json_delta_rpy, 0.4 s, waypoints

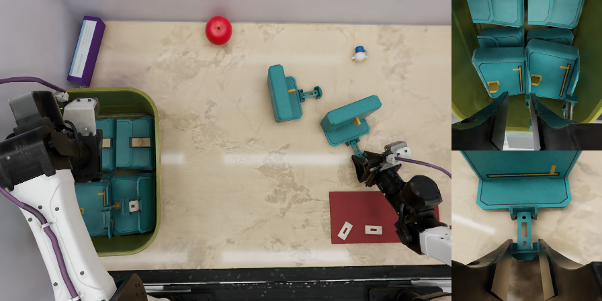R 388 -213 24, 84 30 -46, 33 -94 0, 34. L 339 456 204, 8 7 -99, 4 -100 -6, 22. Camera 307 199 870, 12 -4 -99, -1 -100 4

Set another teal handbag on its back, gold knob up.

{"right": {"position": {"x": 0.1, "y": 0.0, "z": 0.1}, "rotation": {"roll": 0.0, "pitch": -0.1, "yaw": 0.0}, "grip": 0.00}, "left": {"position": {"x": 0.4, "y": 0.3, "z": -2.1}, "rotation": {"roll": -0.4, "pitch": 0.4, "yaw": -0.1}, "grip": 0.25}}
